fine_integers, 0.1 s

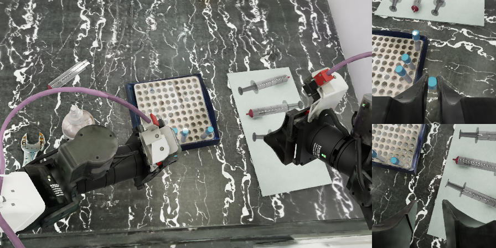R 267 -238 152, 68 43 -60, 47 -88 -11, 36. L 226 -44 109, 40 -88 -27, -92 -40 -5, 14. Camera 23 15 703, 41 -13 -90, 1 -99 14
26663,-23809,15183,-24998,-5503,-12078,3637,22573,-4379,10896,17394,-11857,13559,1363

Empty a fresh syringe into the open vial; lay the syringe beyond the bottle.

26200,-25521,16535,-24212,-6848,-13762,3648,22887,-4582,11385,17283,-11582,13872,0
